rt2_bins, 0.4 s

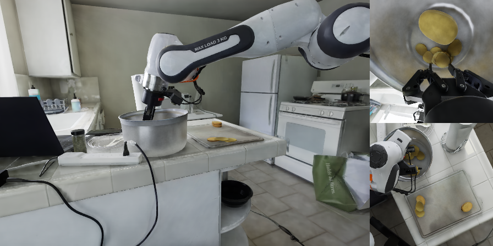R 802 294 67, 29 10 -95, -71 69 -14, 57. Camera 219 692 243, 67 -71 -21, -73 -68 -3

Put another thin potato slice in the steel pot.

0 102 92 178 125 135 125 86
